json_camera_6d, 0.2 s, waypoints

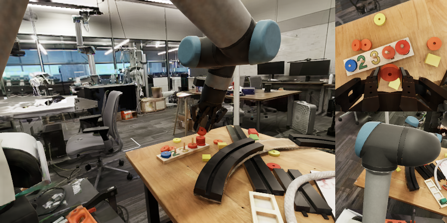R 124 55 623, -19 88 43, 96 7 27, 34. Camera 302, -5 -97 -22
{"arm": {"position": [0.124, 0.055, 0.623], "rotation": [-0.208, -0.468, 0.859, 0.960, 0.072, 0.271], "gripper": 0.034}}

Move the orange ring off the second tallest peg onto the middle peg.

{"arm": {"position": [0.123, 0.056, 0.624], "rotation": [-0.183, -0.457, 0.870, 0.963, 0.093, 0.251], "gripper": 0.017}}
